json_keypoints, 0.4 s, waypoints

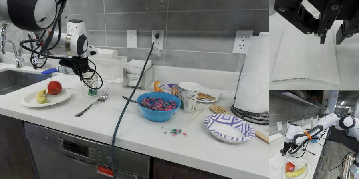R 670 454 46, 20 29 -93, 40 -89 -19, 26. Camera 149 -364 366, 71 59 -39, 63 -77 -1
{"arm": {"points": [645.6, 418.7, 157.8, 660.6, 474.5, 50.0, 679.2, 433.0, 41.2]}}

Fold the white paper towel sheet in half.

{"arm": {"points": [631.5, 407.3, 224.1, 636.9, 481.6, 120.0, 673.0, 401.7, 103.1]}}
